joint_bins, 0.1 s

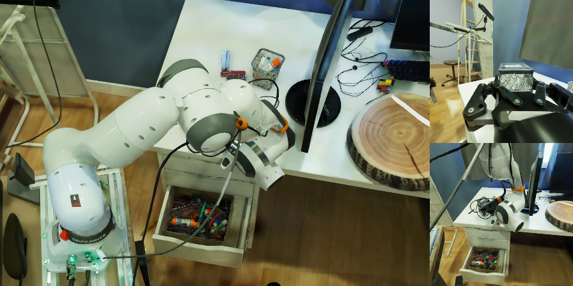R joints 7 53 6 -112 75 91 6, 376 365 122, -42 91 0, 89 42 18, 79. Camera 183 -659 1476, 12 55 -83, 98 -21 0

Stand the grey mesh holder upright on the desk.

128 128 128 128 128 128 128 115
